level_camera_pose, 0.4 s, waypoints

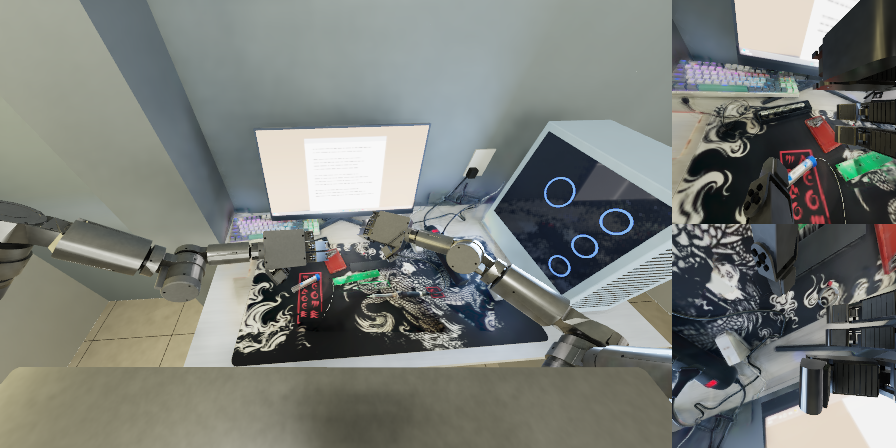R 169 624 504, 23 94 25, 50 11 -86, 55, tips -60 -60 141, -74 -124 141, -50 -142 139, -5 -90 65. L -105 579 404, -16 92 36, 81 -8 58, 80, tips -58 68 138, -75 157 130, -53 183 130, -11 105 32. Base. Camera 696, 1 72 69, 100 -1 0
R542656376523594525550511414055t500500500i500500500m500500500r500500500 L474645351484592536581492558080t500500500i500500500m500500500r500500500 B500500500

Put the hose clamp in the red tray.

R535660380523594525550511414056i500501500m500501500r500500499 L456641341483592536581492558083
